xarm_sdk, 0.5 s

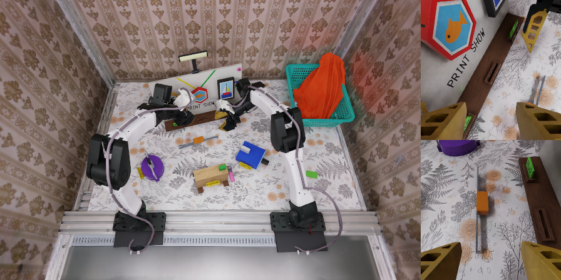R 414 -10 86, -23 78 -58, 97 25 -4, 54. L 424 122 148, 49 -51 -71, -75 -66 -4, 44. Camera -165 4 949, 49 2 -87, 0 -100 -3
right.set_servo_cartesian([413.7, -9.9, 86.1, -175.7, -54.5, 101.1])
right.set_gripper_position(494)
left.set_servo_cartesian([424.2, 121.7, 148.2, -176.5, -44.8, -51.0])
left.set_gripper_position(401)

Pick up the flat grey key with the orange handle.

right.set_servo_cartesian([415.0, -10.4, 83.7, -175.9, -54.3, 101.1])
right.set_gripper_position(491)
left.set_servo_cartesian([375.8, 131.0, 88.0, -188.6, -32.0, -62.8])
left.set_gripper_position(406)
